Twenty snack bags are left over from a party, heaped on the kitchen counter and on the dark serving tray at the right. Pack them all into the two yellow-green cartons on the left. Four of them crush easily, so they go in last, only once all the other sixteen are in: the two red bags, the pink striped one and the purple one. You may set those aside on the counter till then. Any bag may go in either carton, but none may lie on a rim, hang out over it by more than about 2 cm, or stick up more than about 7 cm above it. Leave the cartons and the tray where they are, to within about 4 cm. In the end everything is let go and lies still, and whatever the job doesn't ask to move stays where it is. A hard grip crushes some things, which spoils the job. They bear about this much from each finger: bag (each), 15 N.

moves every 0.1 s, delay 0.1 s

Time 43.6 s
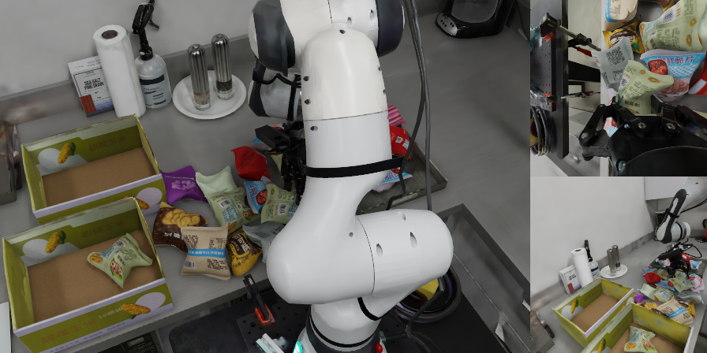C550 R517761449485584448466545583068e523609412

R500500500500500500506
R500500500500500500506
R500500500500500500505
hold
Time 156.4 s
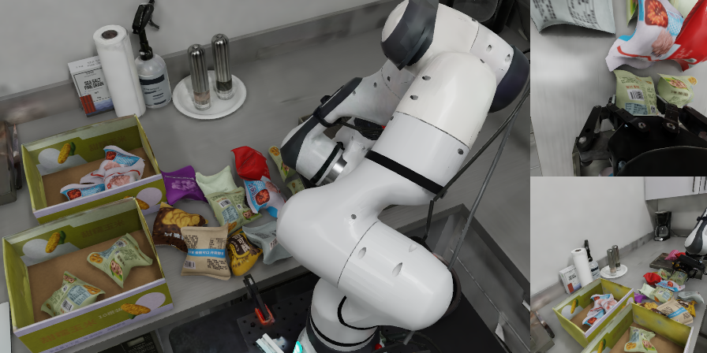C550 R530771467472593525463466586082e570619408

hold
R500501500500500500494
R500501500500500500494
hold
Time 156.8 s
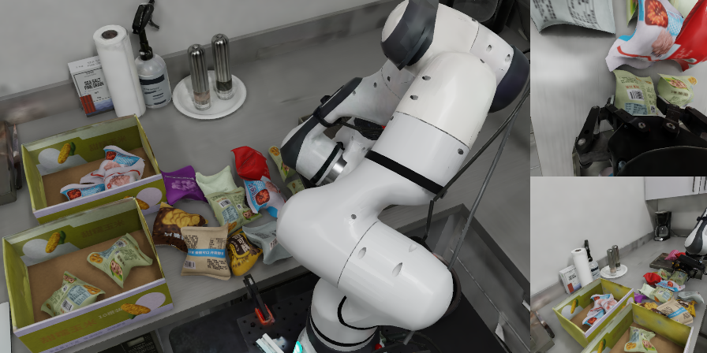C550 R530771467472593525463466586082e570619408

hold
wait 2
R500500500500500500505
R500500500500500500505
hold
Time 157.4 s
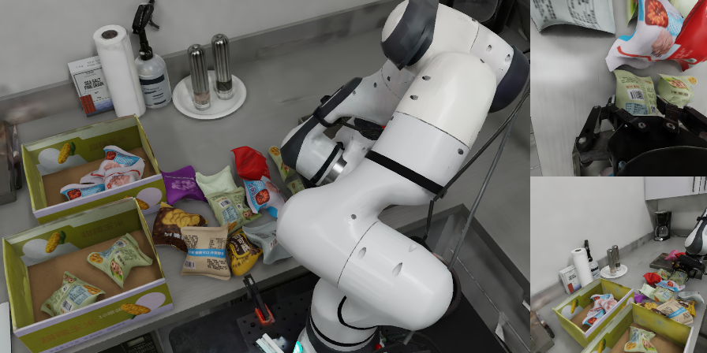C550 R530772467472593525463466586083e570619408

hold
R500500501500500500494
R500500501500500500494
hold
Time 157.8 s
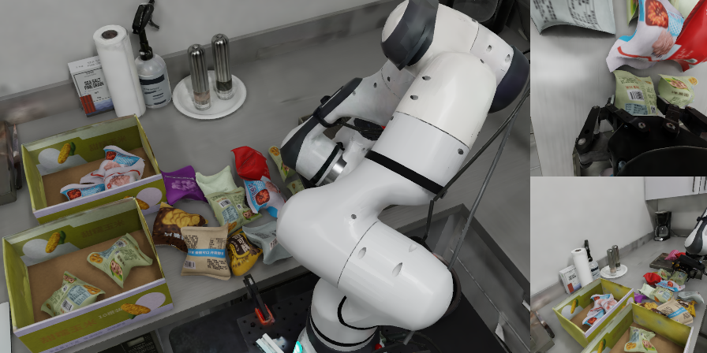C550 R530772466472593525463466586082e570619408

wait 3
R500498501
R500497501
R500492501
R500488501
R500479501
R500471501
R500460499
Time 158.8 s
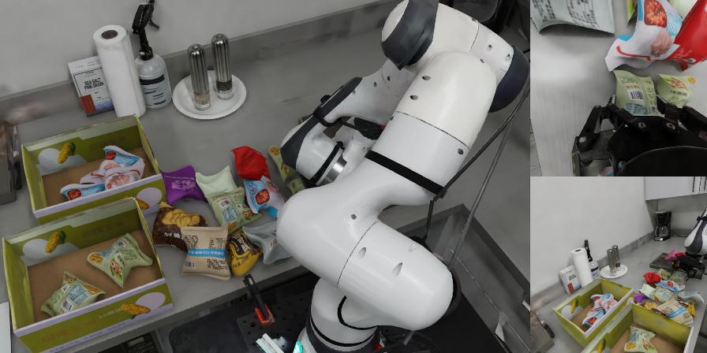C550 R530771467472593525462465586080e570618408

R500451496
R501451493
R502455491
R502467490
